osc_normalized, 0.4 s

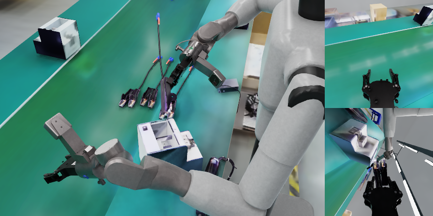R 350 31 225, 21 97 -11, -31 17 94, 47. L 575 338 114, 79 -22 -57, -27 -96 0, 70. Camera 136 787 797, 23 -73 -64, -96 -29 0

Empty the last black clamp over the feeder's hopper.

[-0.030, -0.210, -0.044, -0.039, 0.466, -0.106, 0.93, 0.000, 0.000, 0.000, 0.000, 0.000, 0.000, -1.00]
